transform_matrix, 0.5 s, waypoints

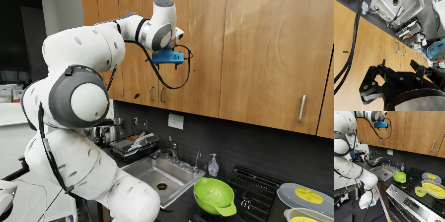R 347 333 771, 43 67 -61, -84 54 0, 88. Camera -97 -447 722, 48 85 -20, 87 -49 0
matrix: -0.327 -0.844 0.426 0.347 -0.516 0.537 0.668 0.333 -0.792 -0.001 -0.610 0.771; gripper: 0.088

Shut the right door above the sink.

done
